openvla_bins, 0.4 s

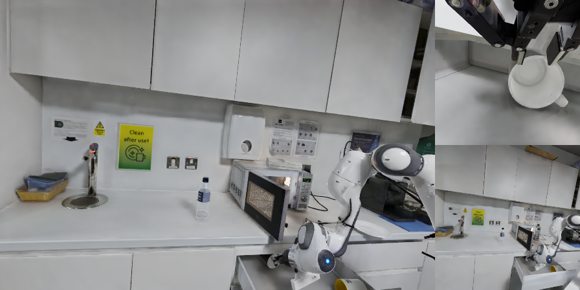R 287 547 1022, -27 43 86, 92 -15 37, 33. Camera 509, 11 -99 -11

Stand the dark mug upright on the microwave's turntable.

124 128 128 129 127 135 96
